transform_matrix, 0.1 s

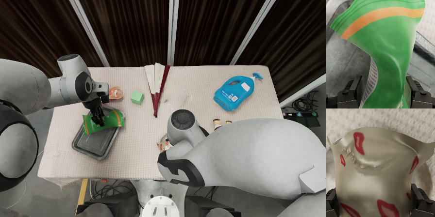R 325 -69 41, -2 -1 -100, -88 -48 2, 63. L 426 286 59, -37 -12 -92, -89 -24 39, 43. Camera 161 -16 842, 39 1 -92, 4 -100 0
right matrix: 0.483 -0.875 -0.021 0.325 -0.875 -0.483 -0.007 -0.069 -0.004 0.022 -1.000 0.041; gripper: 0.063
left matrix: 0.267 -0.891 -0.367 0.426 -0.963 -0.240 -0.120 0.286 0.019 0.386 -0.922 0.059; gripper: 0.043

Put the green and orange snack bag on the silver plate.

right matrix: 0.497 -0.868 0.002 0.328 -0.868 -0.497 0.003 -0.078 -0.002 -0.003 -1.000 0.105; gripper: 0.045
left matrix: 0.269 -0.892 -0.363 0.420 -0.963 -0.244 -0.115 0.262 0.014 0.381 -0.925 0.126
